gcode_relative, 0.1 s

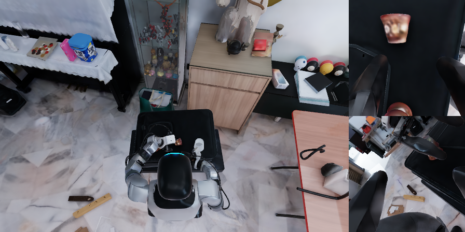R 227 -37 813, 43 89 -18, 68 -45 -58, 69. L 322 23 777, 21 -49 -85, -97 -21 -12, 50. Camera -134 -16 1846, 53 1 -85, -1 -100 -2

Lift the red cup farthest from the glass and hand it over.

T1 G91 G1 X0.4 Y0.6 Z0.8 A0.0 B0.0 C0.2 S69.4
T2 G91 G1 X1.6 Y-0.1 Z-0.2 A-0.1 B0.0 C-0.3 S49.7
